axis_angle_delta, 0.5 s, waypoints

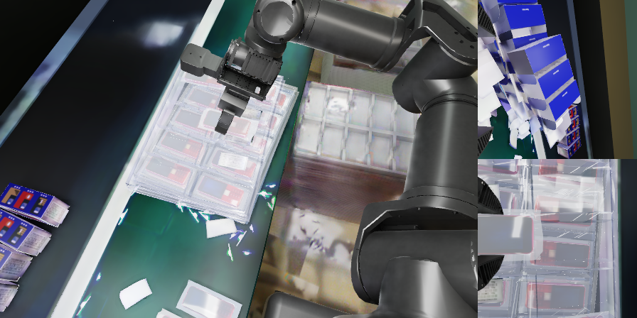R 342 -519 140, 27 0 -96, -1 -100 0, 47. L 263 325 373, 78 -23 -58, -28 -96 1, 94. Camera 190 -130 766, 13 -43 -89, -96 -29 0

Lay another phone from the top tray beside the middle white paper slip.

right position: 4.1 18.7 -0.3; rotation: -0.07 0.26 -0.96 2.9; gripper: 0.2
